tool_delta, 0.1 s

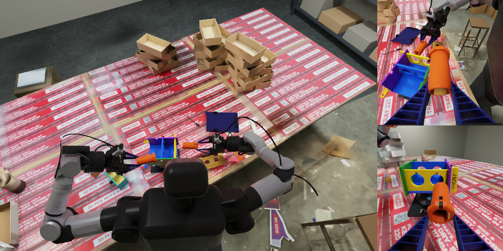R 26 1104 587, -99 12 2, 2 -2 100, 44. L -252 922 415, 84 48 25, 30 -3 -95, 38. Camera 1220, -2 83 55, 100 3 0

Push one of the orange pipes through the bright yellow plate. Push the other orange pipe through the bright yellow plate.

R503497510501500499456 L500500500500500500462
